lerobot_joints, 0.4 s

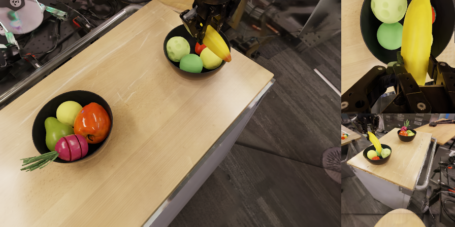R joints 13 28 0 -84 3 112 29, 672 171 135, -1 3 -100, 29 96 3, 34. Camera 879 -195 553, -30 35 -89, 76 65 0
{"j1.pos": 13.5, "j2.pos": 27.6, "j3.pos": -0.2, "j4.pos": -83.8, "j5.pos": 2.7, "j6.pos": 111.7, "j7.pos": 28.5, "grip.pos": 39}

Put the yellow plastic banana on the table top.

{"j1.pos": 13.1, "j2.pos": 26.2, "j3.pos": -0.5, "j4.pos": -80.5, "j5.pos": 3.4, "j6.pos": 106.2, "j7.pos": 27.8, "grip.pos": 1}
